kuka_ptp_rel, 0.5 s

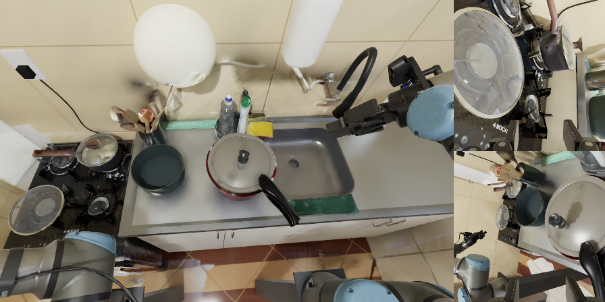R joints -96 -72 -112 -88 140 -16, 361 -282 471, 10 75 -66, 17 -66 -73, 47. L joints 4 -141 -86 -97 53 80, 263 814 48, 67 -59 -44, 16 -47 87, 47. Camera 88 4 862, 51 -7 -86, -8 -100 3

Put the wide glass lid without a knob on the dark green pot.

R: GRIP(47.8)
L: PTP_REL {A1 4.81, A2 -14.34, A3 8.59, A4 -1.69, A5 -9.29, A6 -9.26}
L: GRIP(46.7)
